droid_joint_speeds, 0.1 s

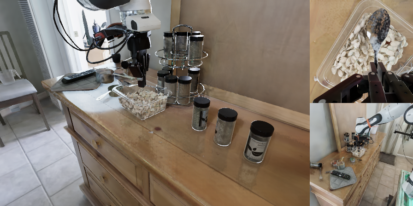R joints -3 20 -9 -104 2 126 47, 633 -121 94, 2 0 -100, 85 53 2, 8. Camera 283 -586 332, 58 66 -48, 75 -66 -2

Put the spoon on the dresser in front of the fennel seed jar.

[0.00, 0.00, 0.00, 0.00, 0.00, 0.00, 0.00, 1.00]
